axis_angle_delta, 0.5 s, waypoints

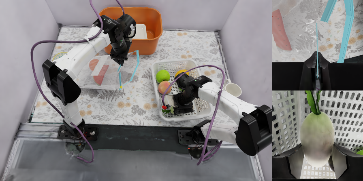R 143 -222 50, -7 19 -98, 96 27 -1, 50. L 297 93 214, 29 -13 -95, -30 -95 4, 1. Camera -180 20 853, 46 0 -89, 4 -100 2

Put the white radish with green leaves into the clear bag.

right position: 0.7 0.7 7.1; rotation: 0.38 0.31 -0.87 16.2; gripper: 0.9
left position: 0.0 0.0 0.0; rotation: 0.64 -0.46 0.62 0.1; gripper: 0.0
